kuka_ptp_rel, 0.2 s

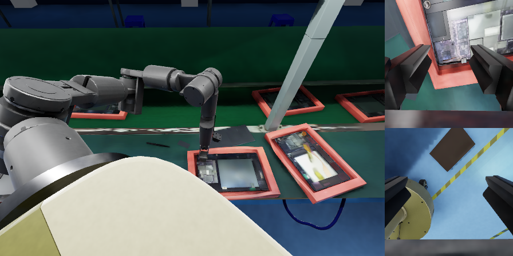R joints -49 60 87 -105 42 140 15, 462 -417 129, 2 1 -100, 3 -100 -1, 78. L joints -140 -60 162 -115 -58 101 -24, 429 308 66, -1 0 -100, -80 -60 1, 45. Torso joints 62. Base. Head 46 47. Camera 99 43 675, 48 48 -74, 71 -71 0

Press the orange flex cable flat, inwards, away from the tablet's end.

L: PTP_REL {A1 0.28, A2 2.07, A3 0.70, A4 -2.55, A5 -1.01, A6 -0.04, A7 -3.43}
L: GRIP(46.3)
